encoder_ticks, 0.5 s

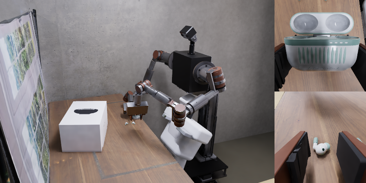R joints -76 78 70 -87 72 53 -66, 453 -7 39, 22 89 -41, 98 -21 6, 28. L joints 19 65 -25 -83 -84 84 34, 491 171 127, -7 -38 -92, -99 17 0, 61. Camera 1037 1672 915, -33 -88 -34, -94 35 0
1188,2940,2849,1058,2862,2655,1295,28,2259,2790,1764,1098,1087,3000,2433,61

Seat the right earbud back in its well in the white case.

1193,2962,2843,1098,2863,2639,1263,27,2254,2794,1764,1090,1092,2999,2419,50
